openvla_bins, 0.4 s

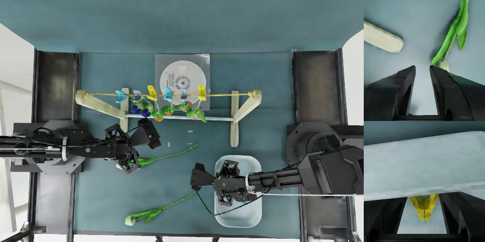R 183 218 937, 30 13 94, 17 -98 8, 29. L -174 91 831, 2 11 99, 48 87 -10, 14. Camera 975, -3 -10 -99

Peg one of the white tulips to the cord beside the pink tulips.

128 128 128 128 128 128 75 128 128 128 128 128 128 59
